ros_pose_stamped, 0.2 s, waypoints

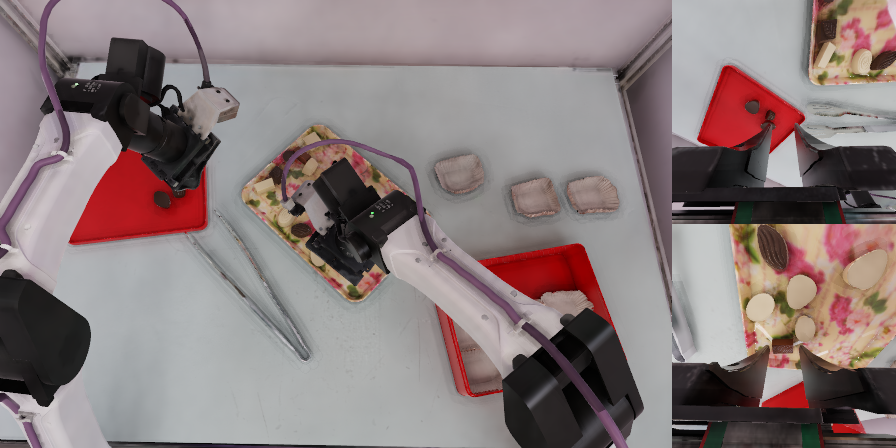R 351 -28 31, 17 23 -96, 81 -58 1, 46. L 472 251 96, 24 -22 -95, -70 -72 -1, 33. Camera 161 0 750, 33 1 -94, 2 -100 0
right_pose: {position: {x: 0.3509, y: -0.0281, z: 0.0312}, orientation: {x: -0.880, y: -0.452, z: -0.130, w: 0.063}}
right_gripper: {position: 0.0463}
left_pose: {position: {x: 0.4721, y: 0.2512, z: 0.0957}, orientation: {x: 0.913, y: -0.372, z: 0.155, w: 0.057}}
left_gripper: {position: 0.0331}

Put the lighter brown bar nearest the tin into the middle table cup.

right_pose: {position: {x: 0.3471, y: -0.0301, z: 0.0252}, orientation: {x: -0.881, y: -0.451, z: -0.125, w: 0.061}}
right_gripper: {position: 0.0466}
left_gripper: {position: 0.0323}
